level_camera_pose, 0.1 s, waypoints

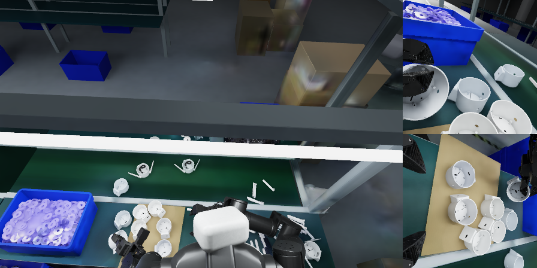R -41 1217 341, -66 75 -5, -5 2 100, 92. L -443 1245 290, -67 49 57, 55 83 -6, 9. Camera 1383, 2 77 63, 100 -2 0
R490804335434575495495502600092 L389811323433549557555583494009

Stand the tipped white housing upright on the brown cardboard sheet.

L395815314443558559579559519000
